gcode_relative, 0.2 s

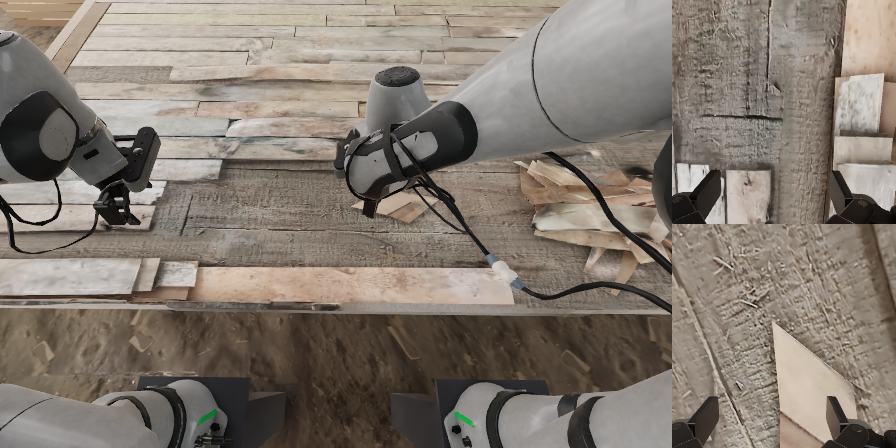R 476 -97 44, -4 -2 -100, 93 -36 -3, 90. L 402 419 142, -3 2 -100, -100 -3 3, 90. Camera 72 4 706, 46 0 -89, 1 -100 0

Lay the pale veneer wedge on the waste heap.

T1 G91 G1 X4.0 Y-4.5 Z0.2 A0.0 B-0.1 C0.5 S89.6
